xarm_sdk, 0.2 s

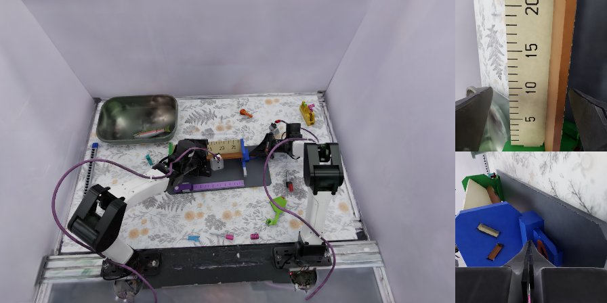R 421 -161 33, 28 88 -38, -6 -38 -92, 0. L 395 61 98, 63 -49 -61, -71 -6 -70, 93. Camera -81 -27 966, 48 -3 -88, -4 -100 1
right.set_servo_cartesian([421.0, -160.6, 33.3, -112.3, -2.8, -16.2])
right.set_gripper_position(0)
left.set_servo_cartesian([395.4, 61.0, 97.9, -130.9, -22.5, -109.2])
left.set_gripper_position(842)

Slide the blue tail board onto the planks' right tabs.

right.set_servo_cartesian([420.0, -156.8, 33.1, -112.3, -3.1, -15.6])
left.set_servo_cartesian([393.3, 63.4, 92.2, -132.8, -22.0, -108.6])
left.set_gripper_position(850)
